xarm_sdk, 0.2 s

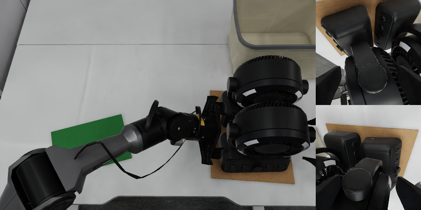R 243 -372 183, 37 29 -88, -93 13 -35, 84. L 266 -157 181, 20 -70 -69, 93 -9 36, 85. Camera 0 3 854, 45 2 -89, 2 -100 -2
right.set_servo_cartesian([243.2, -371.5, 183.1, -158.6, 18.3, -90.7])
right.set_gripper_position(720)
left.set_servo_cartesian([266.4, -157.5, 180.6, 152.4, 38.8, 66.1])
left.set_gripper_position(722)

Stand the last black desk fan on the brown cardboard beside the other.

right.set_servo_cartesian([230.9, -396.1, 213.5, -154.7, 13.1, -92.2])
right.set_gripper_position(719)
left.set_servo_cartesian([259.1, -111.6, 211.6, 152.1, 38.7, 65.9])
left.set_gripper_position(724)
